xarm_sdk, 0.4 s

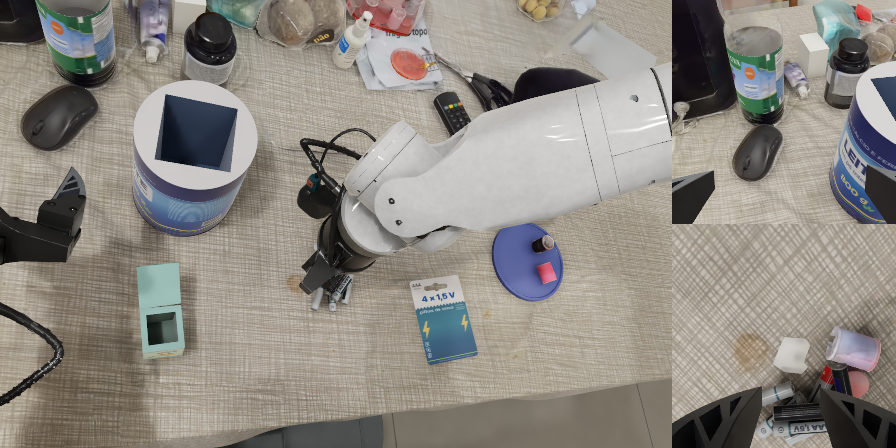R 304 -22 63, -1 0 -100, 69 -73 0, 30. L 360 306 220, 78 -22 -59, -27 -96 0, 90. Camera 148 204 704, 30 -34 -89, -10 -94 32
right.set_servo_cartesian([303.8, -22.3, 63.2, -179.9, 0.5, 43.3])
right.set_gripper_position(288)
left.set_servo_cartesian([359.7, 306.3, 219.5, 179.7, -54.0, -15.6])
left.set_gripper_position(850)

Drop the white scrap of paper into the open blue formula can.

right.set_servo_cartesian([308.3, -19.8, 53.3, -180.0, 0.4, 42.3])
right.set_gripper_position(285)
